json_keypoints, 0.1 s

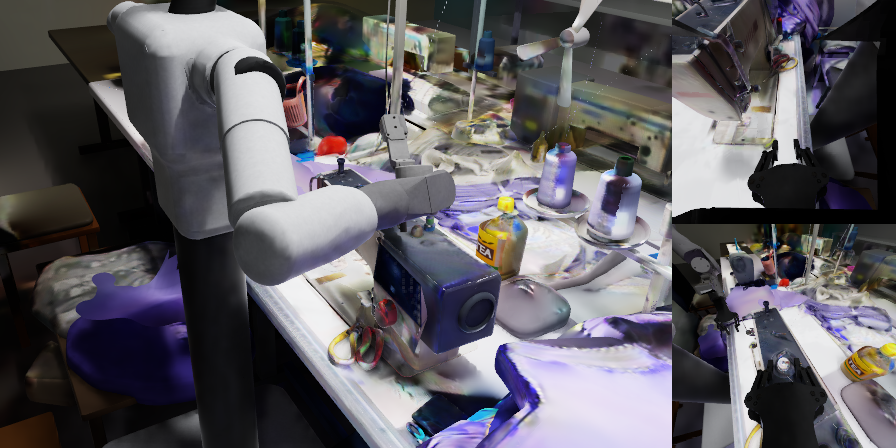R 284 -151 250, 30 83 -47, 94 -34 0, 38. L 164 117 107, 7 -79 -61, -100 -9 0, 29. Camera -333 -1072 795, 43 76 -48, 87 -49 0
{"right": {"points": [247.9, -251.0, 306.7, 256.5, -141.6, 250.2, 310.9, -161.0, 250.4]}, "left": {"points": [155.6, 211.5, 180.7, 139.9, 114.7, 107.3, 188.3, 119.1, 107.3]}}

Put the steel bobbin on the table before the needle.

{"right": {"points": [250.5, -243.1, 301.8, 261.6, -134.5, 245.4, 311.4, -152.5, 245.5]}, "left": {"points": [155.5, 211.3, 180.8, 140.0, 114.7, 107.3, 187.9, 119.0, 107.3]}}
